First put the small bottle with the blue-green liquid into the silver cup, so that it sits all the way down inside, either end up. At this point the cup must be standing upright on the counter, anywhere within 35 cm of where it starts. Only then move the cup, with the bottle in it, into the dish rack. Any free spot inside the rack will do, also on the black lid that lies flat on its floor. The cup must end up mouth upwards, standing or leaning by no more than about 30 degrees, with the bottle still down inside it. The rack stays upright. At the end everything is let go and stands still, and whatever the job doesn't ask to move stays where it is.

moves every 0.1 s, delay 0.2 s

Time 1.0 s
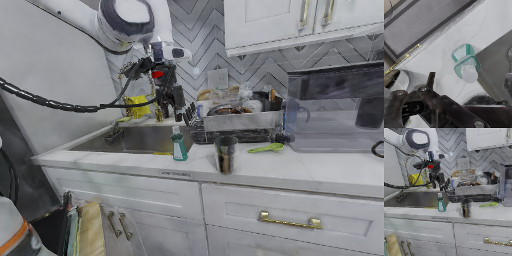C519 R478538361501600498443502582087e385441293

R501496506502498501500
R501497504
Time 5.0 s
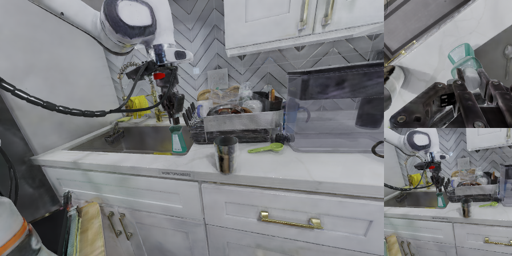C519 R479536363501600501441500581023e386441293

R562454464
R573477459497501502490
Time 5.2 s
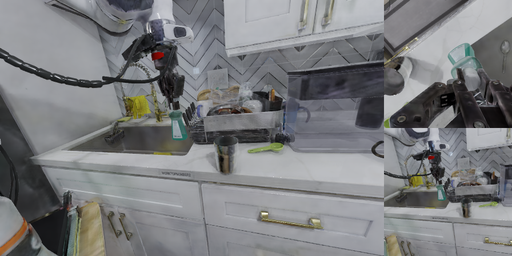C519 R482523361502600503441499581023e384442291

R579493458495501503490
R573504464494500503490
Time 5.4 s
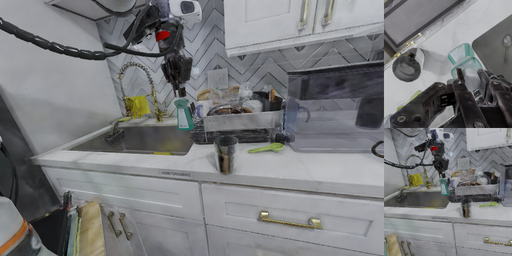C519 R490515356503600505441498581023e386441291

R566507470494500503490
R550510479494499503490
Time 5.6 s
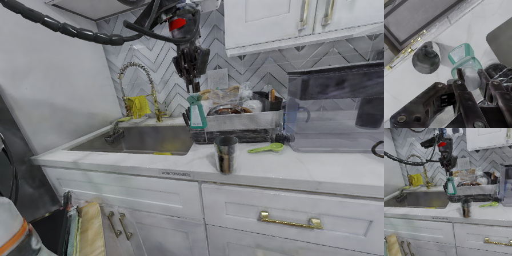C519 R500514349502600505442497581023e391441293

R536511486495499502490
R522508492495500502490
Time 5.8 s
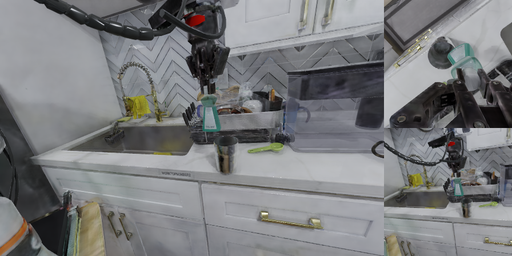C519 R509516345501600505442497581023e397441296

R514503496496500501490
R510499497496500500490
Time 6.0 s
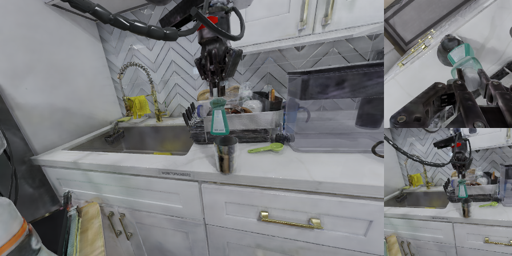C519 R513518343500600504442497581023e401442298

R509498497497500500490
R508498496497500500490
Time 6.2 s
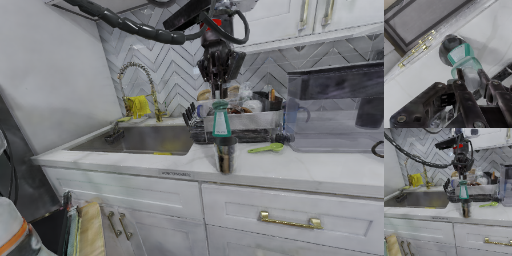C519 R514519343500600503442497581023e402442298

R508499496497500500490
R507499496496500500490
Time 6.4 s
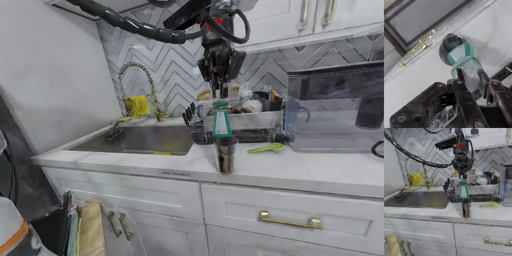C519 R515518343500600503442497581023e403442298

R505500497497500501490
R502501499
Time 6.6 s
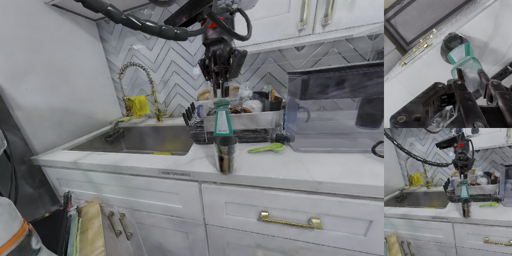C519 R516518343501600503441498581023e403442299

hold
hold
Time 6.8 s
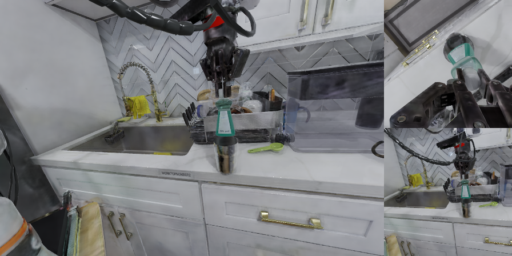C519 R517518342500600501441499581023e404442299

R498499500
R498499500
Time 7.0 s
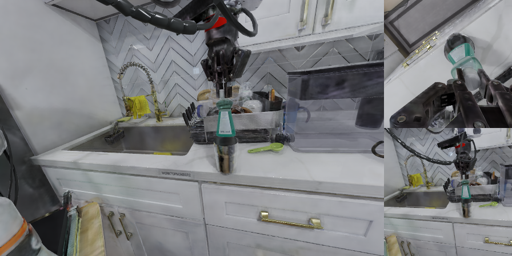C519 R517518342500600500441500581023e405442300

R498499499
hold
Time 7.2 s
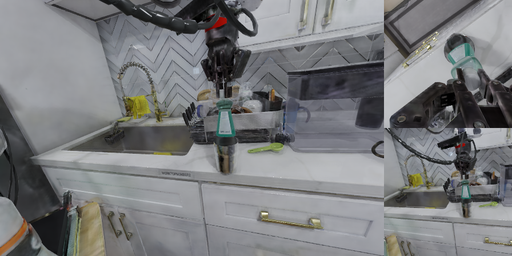C519 R517518342500600500441500581023e405442300

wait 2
R498499500
R498501499
R498502499
R498507499
R498511499
R498520499
R499527499
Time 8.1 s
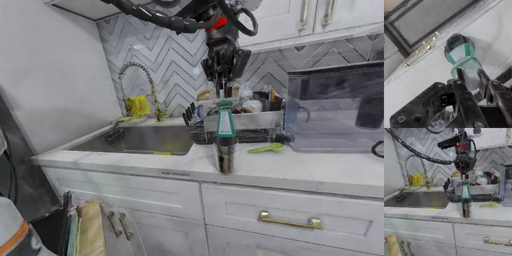C519 R517518342499600500441500581023e405442300

R502536500
R503543501
